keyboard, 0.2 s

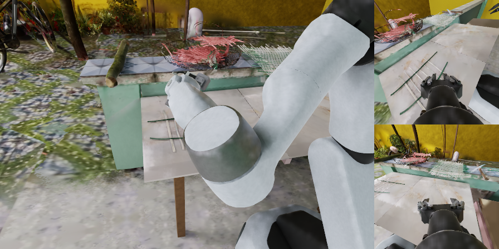R 747 468 851, -39 58 71, 88 1 48, 90. L 88 521 723, 35 73 59, 79 10 -60, 28. Camera 655, 0 61 79, 100 0 0

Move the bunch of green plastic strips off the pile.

L> a19 f31 w8 k4 e13 j3 x1
